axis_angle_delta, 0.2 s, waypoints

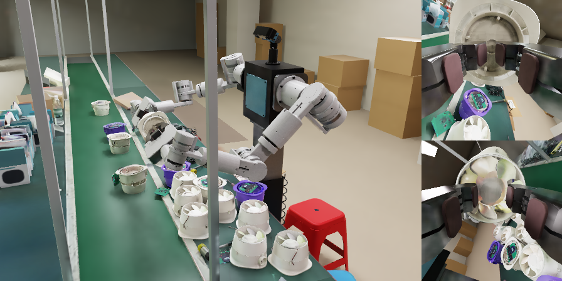R 574 -94 359, 0 100 0, 51 0 -86, 67. L 575 -4 363, -7 -100 -4, -82 3 57, 25. Camera 901 1618 908, -32 -88 -34, -94 34 0

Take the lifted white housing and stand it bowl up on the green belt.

right position: 0.0 0.0 0.0; rotation: -0.11 -0.99 -0.03 0.1; gripper: 10.1
left position: 0.0 -0.2 0.0; rotation: 0.73 0.48 -0.49 0.5; gripper: 2.6
